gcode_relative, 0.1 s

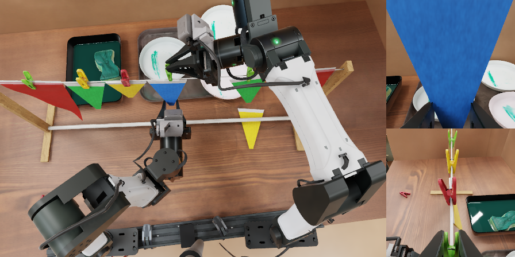R 351 22 368, 1 95 -32, 100 -1 0, 12. L 342 39 191, 100 -1 2, -1 -100 -3, 29. Camera 50 -6 853, 32 -2 -95, -5 -100 0

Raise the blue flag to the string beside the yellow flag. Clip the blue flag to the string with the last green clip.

T1 G91 G1 X-0.4 Y0.4 Z-3.2 A0.0 B0.2 C0.1 S0.0
T2 G91 G1 X0.0 Y0.0 Z0.0 A0.0 B0.0 C0.0 S14.2
